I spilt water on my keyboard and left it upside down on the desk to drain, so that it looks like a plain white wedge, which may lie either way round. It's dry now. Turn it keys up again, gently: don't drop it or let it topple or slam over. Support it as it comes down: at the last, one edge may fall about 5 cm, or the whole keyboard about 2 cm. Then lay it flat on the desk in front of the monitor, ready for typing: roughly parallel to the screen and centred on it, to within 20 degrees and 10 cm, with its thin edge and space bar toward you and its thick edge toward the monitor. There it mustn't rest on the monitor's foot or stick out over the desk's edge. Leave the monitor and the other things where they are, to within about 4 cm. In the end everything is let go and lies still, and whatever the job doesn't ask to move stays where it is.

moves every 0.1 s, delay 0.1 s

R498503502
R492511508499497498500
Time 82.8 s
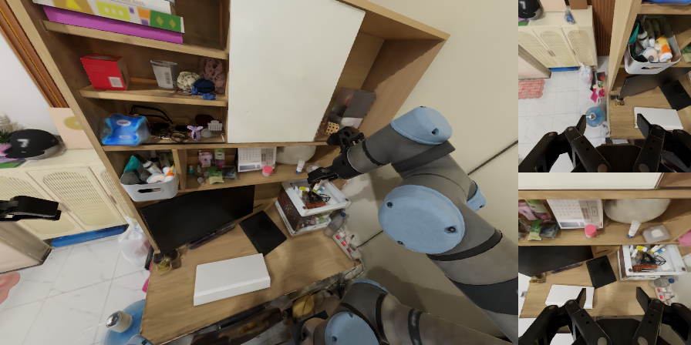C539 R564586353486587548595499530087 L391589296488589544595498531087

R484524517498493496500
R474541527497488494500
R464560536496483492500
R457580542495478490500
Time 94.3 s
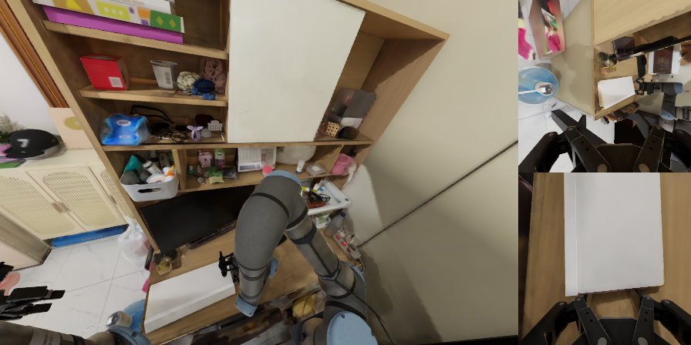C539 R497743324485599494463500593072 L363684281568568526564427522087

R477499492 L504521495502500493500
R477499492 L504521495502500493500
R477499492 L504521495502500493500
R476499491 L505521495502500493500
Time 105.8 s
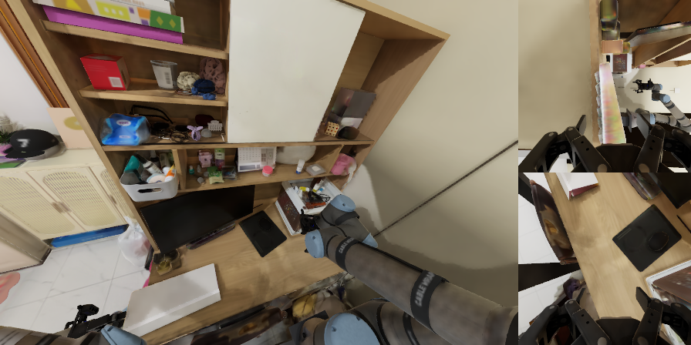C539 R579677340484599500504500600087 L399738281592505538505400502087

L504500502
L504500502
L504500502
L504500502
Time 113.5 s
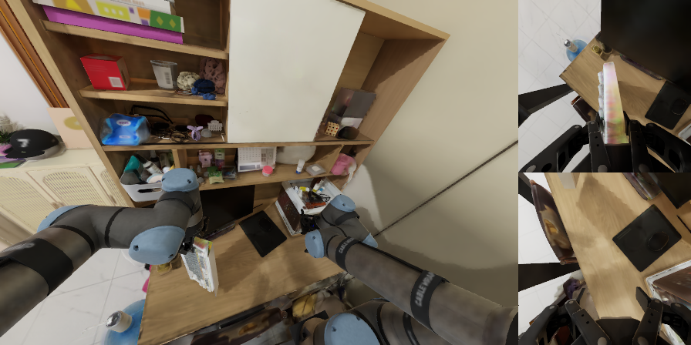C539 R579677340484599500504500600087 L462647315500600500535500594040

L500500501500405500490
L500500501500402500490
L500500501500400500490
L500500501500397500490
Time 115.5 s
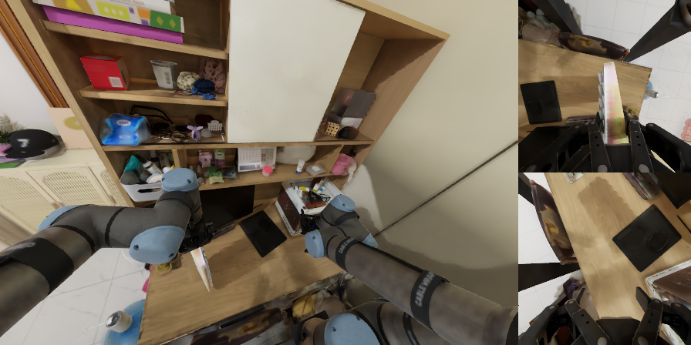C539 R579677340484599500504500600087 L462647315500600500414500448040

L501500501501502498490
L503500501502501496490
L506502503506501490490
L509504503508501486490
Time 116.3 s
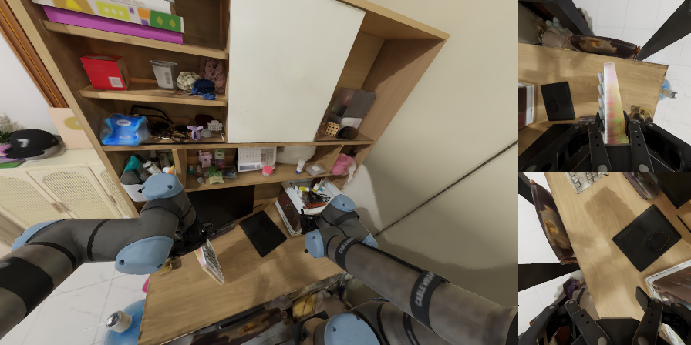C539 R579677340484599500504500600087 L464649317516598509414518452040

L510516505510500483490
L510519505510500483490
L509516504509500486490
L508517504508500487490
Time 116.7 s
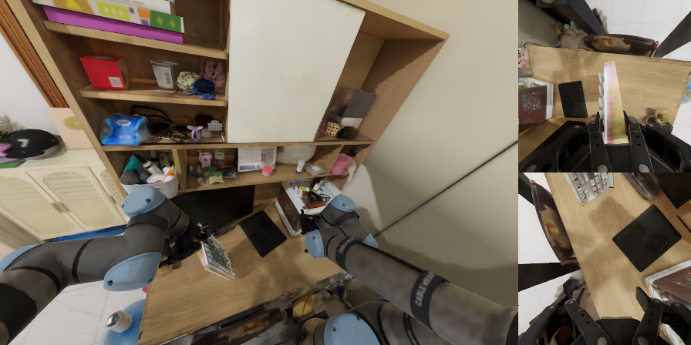C539 R579677340484599500504500600087 L467653319530594517418534455040

L508518503508500487490
L508520503508500487490
L508522503507499487490
L507519502506499489490
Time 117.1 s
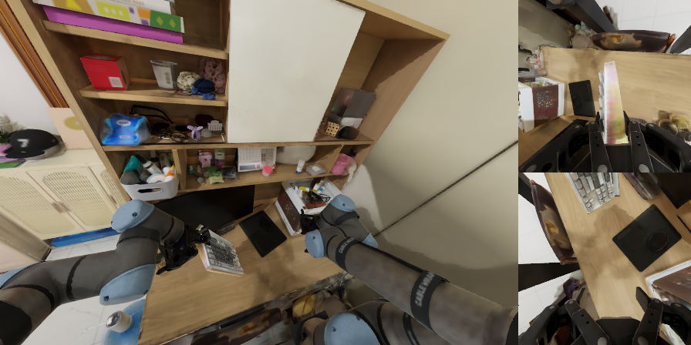C539 R579677340484599500504500600087 L468657320540589524422546458040

L507519502506499489490
L507520502506500490490
L507522502506500489490
L507523502506500489490
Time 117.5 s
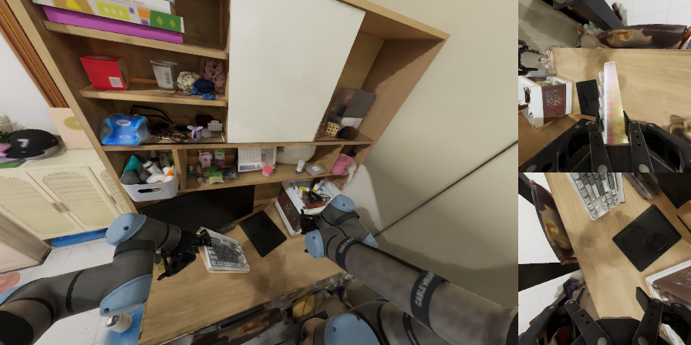C539 R579677340484599500504500600087 L470662321547583529426555461040

L507523502506500489490
L506518502505499491490
L506518502504499491490
L506519502504499492490
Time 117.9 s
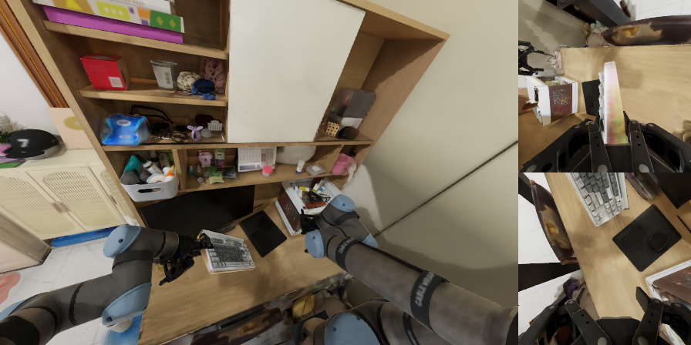C539 R579677340484599500504500600087 L471667321554577533431563465040

L506521502505500491490
L506523501505500491490
L506523501505500491490
L505523501504500492490
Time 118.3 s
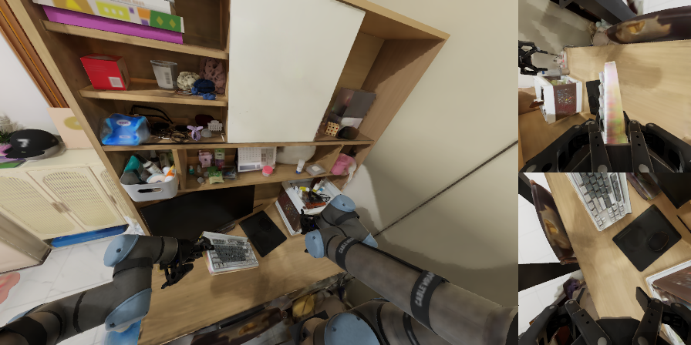C539 R579677340484599500504500600087 L472672322559572536435569468040

L505523500503499493490
L504519500502499495490
L501519498501499497540
L498519497500499498540
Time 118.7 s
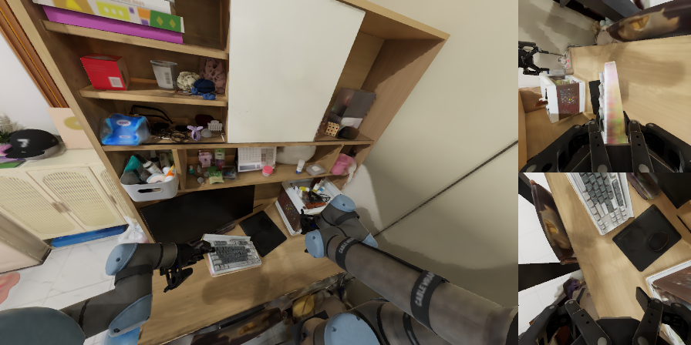C539 R579677340484599500504500600087 L473677323563568538439573470040

L495520495499499499540
L493521494499499499540
L494518494499499499540
L494519494498499499532
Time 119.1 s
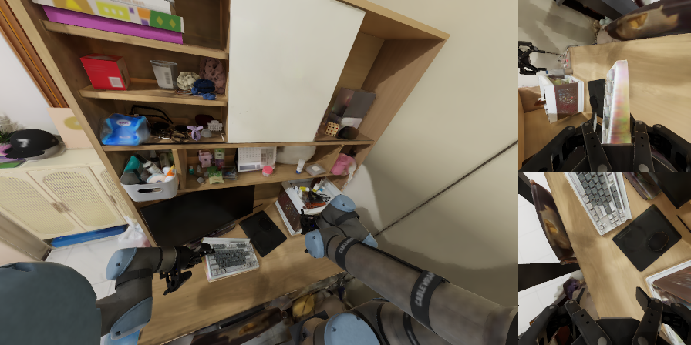C539 R579677340484599500504500600087 L472682322563567539440574470062

L495520494498499499517
L496517494498500499507
L497519494499500499507
L497520495
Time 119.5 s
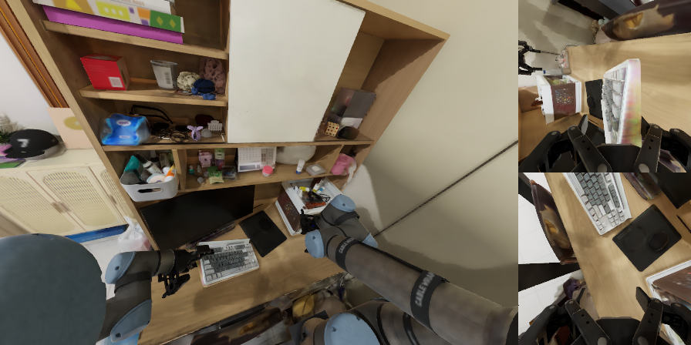C539 R579677340484599500504500600087 L470686321563567539440574470085

L497522495499499499500
L497523495
L497524495
L497525495
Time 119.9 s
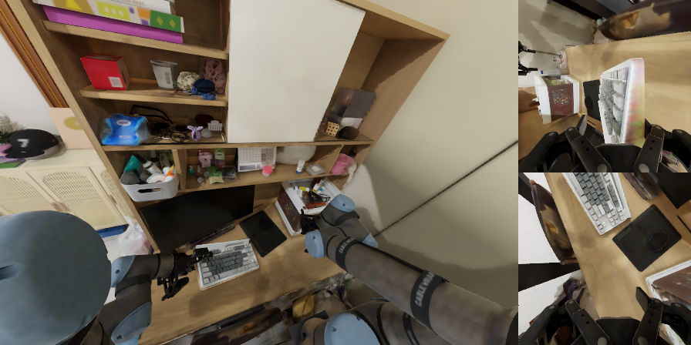C539 R579677340484599500504500600087 L469691320563567539440574470087

L497525495
L497525495498499500500
L497524495
L497524494
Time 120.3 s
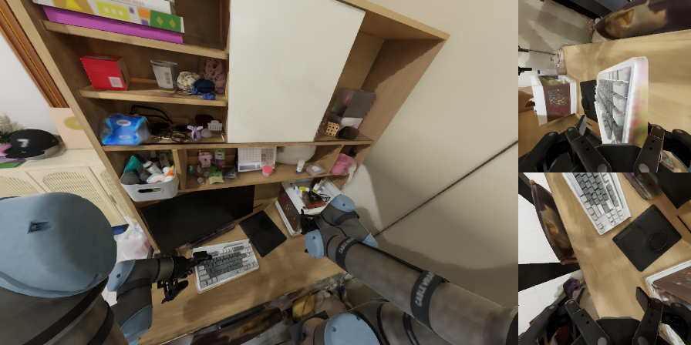C539 R579677340484599500504500600087 L468696319563567539440574469087

L495524494
L495524493
L494524493498499499500
L494523493
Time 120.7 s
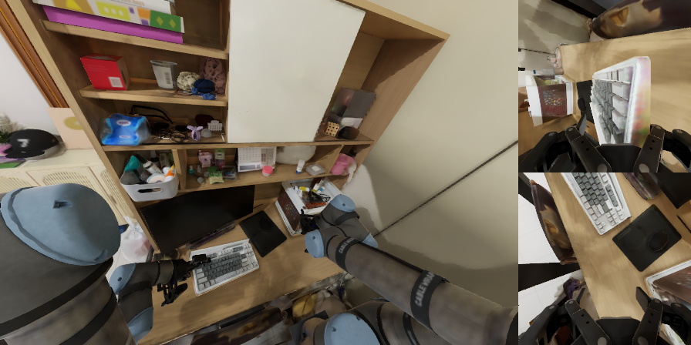C539 R579677340484599500504500600087 L467702319563567539440574469087

L494523493
L494523494
L494524494
L494524494
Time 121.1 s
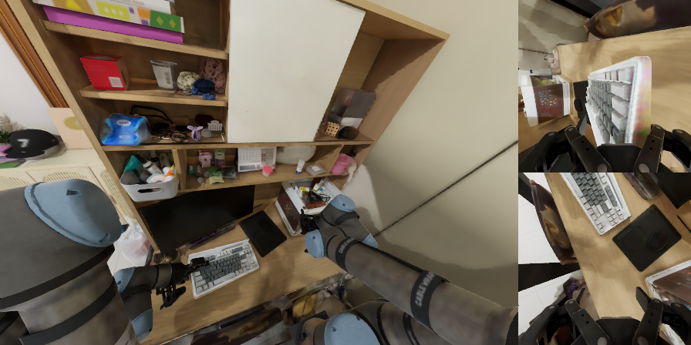C539 R579677340484599500504500600087 L465707317563567539440574468087

L494523494498499499500
L494524494
L494524495
L494524495
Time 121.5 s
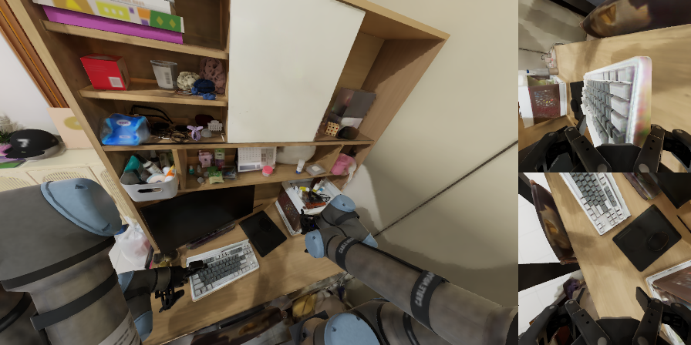C539 R579677340484599500504500600087 L463713316563567538441574468087

L495524495
L495524495
L496524495498499500500
L496524496
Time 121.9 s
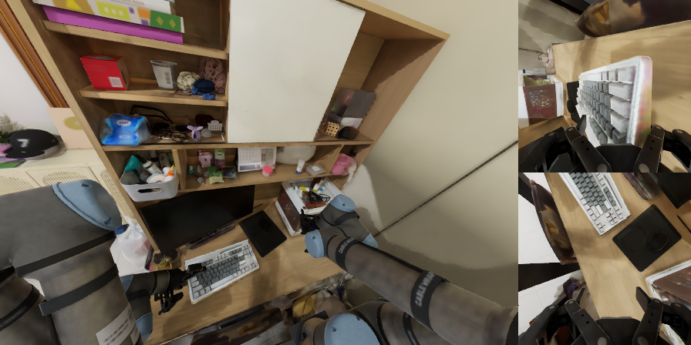C539 R579677340484599500504500600087 L462719315563568538441574467087

L496524496
L496525496
L497524496
L497525496499498499500
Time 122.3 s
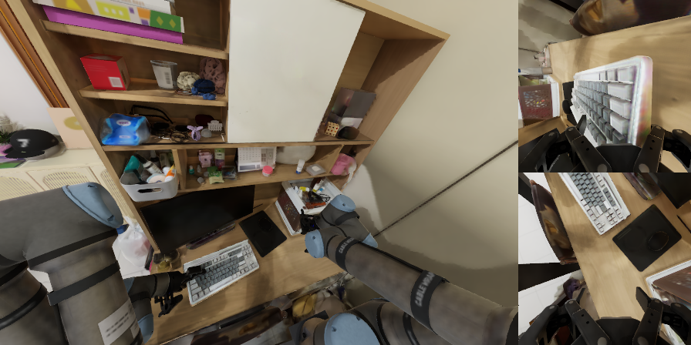C539 R579677340484599500504500600087 L460724315563568538441573467087

L498525496
L498522497
L498521497
L498521497
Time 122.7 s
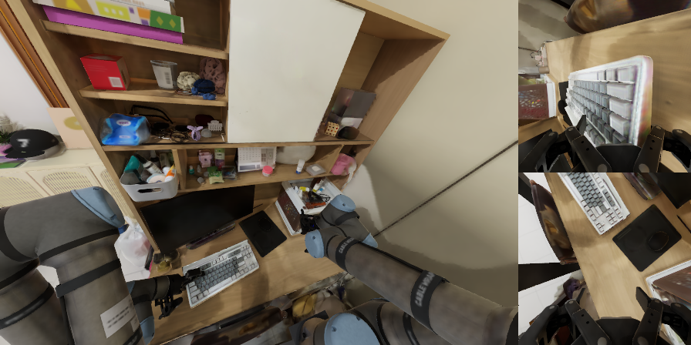C539 R579677340484599500504500600087 L459730314562568538441573466087

L498516497
L494512494
L490507492
L486504489
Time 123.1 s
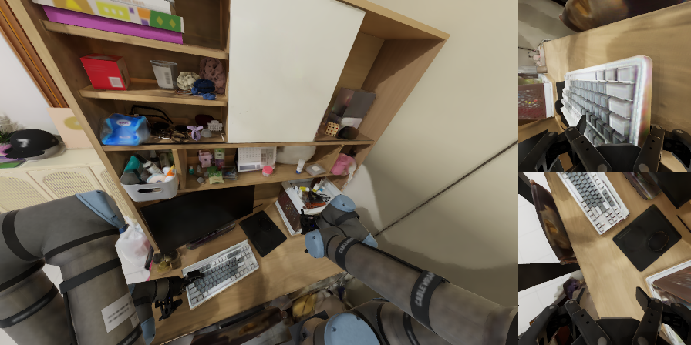C539 R579677340484599500504500600087 L458734314562568539441573466087

L483502487
L482499486
L481497486
L482495486
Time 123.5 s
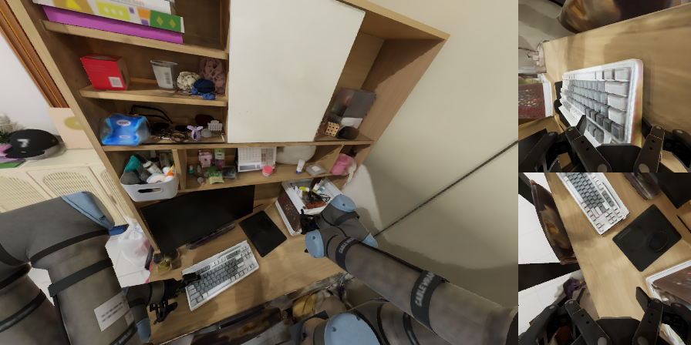C539 R579677340484599500504500600087 L454735311562568539441573466087

L485477488
L488459490
L493442493
L498431496
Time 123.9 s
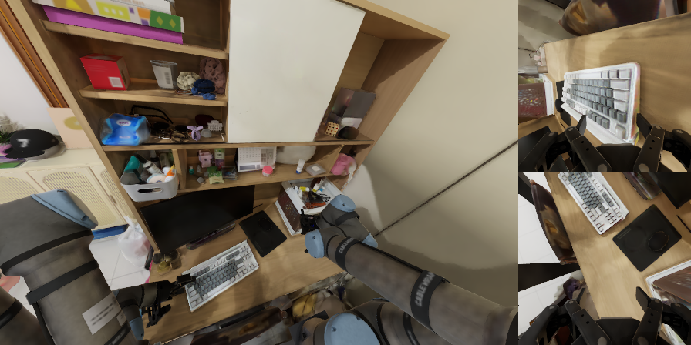C539 R579677340484599500504500600087 L450730309562568539441574466087

L503426498
L506424500
L507442499
L506460499
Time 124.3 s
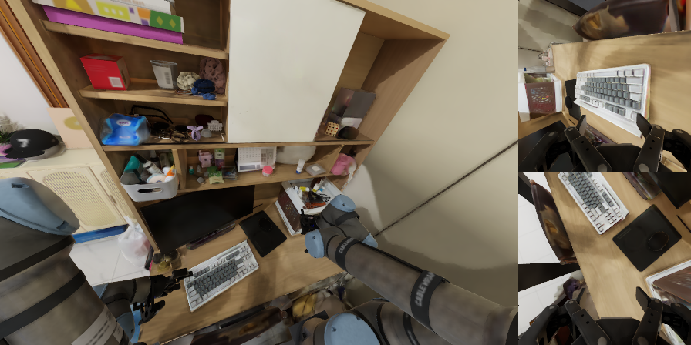C539 R579677340484599500504500600087 L449713309562568539441573466087

L505477498
L504489498
L503495498
L503498498
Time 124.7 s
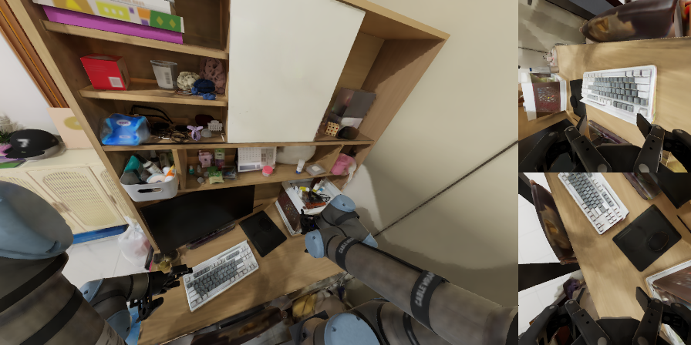C539 R579677340484599500504500600087 L450706309562568539441573466087

L503499499
L502500499
hold
hold
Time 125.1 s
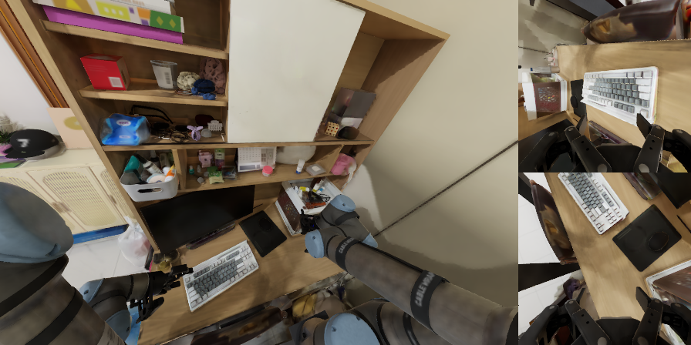C539 R579677340484599500504500600087 L451705308563568539442574465087

hold
hold
hold
hold
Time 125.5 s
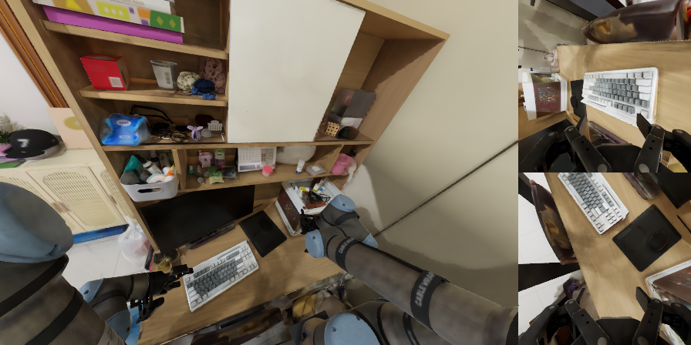C539 R579677340484599500504500600087 L451705308563568538442574465087

hold
hold
hold
hold
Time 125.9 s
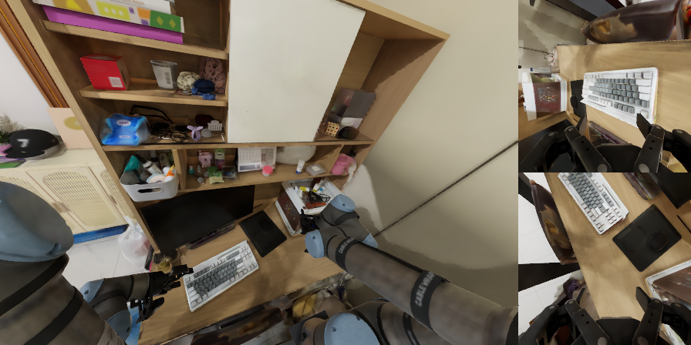C539 R579677340484599500504500600087 L451705308563568538442574465087

hold
hold
hold
hold
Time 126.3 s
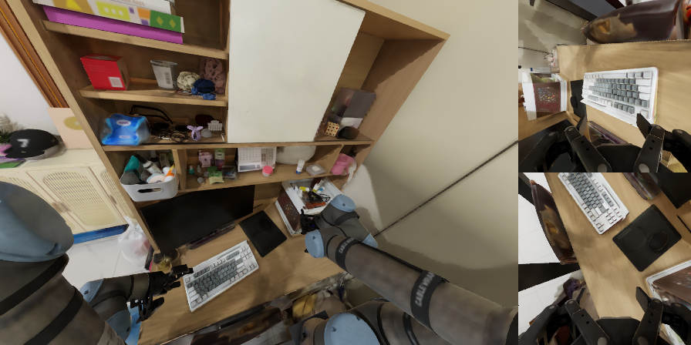C539 R579677340484599500504500600087 L451705308563568538442574465087

done
